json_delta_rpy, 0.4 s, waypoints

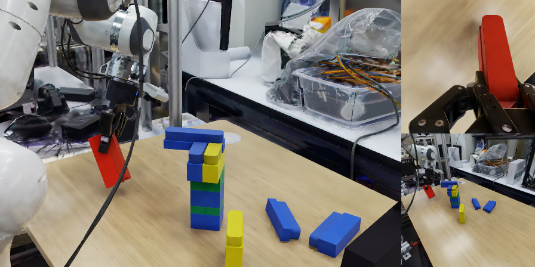R 340 491 111, -40 -18 -90, -55 -74 39, 32. Camera 17 -595 597, 44 82 -38, 88 -47 0

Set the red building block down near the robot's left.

{"arm": {"position": {"x": 25.2, "y": -52.4, "z": -12.1}, "rotation": {"roll": -21.8, "pitch": -19.2, "yaw": -7.7}, "grip": 0.00}}
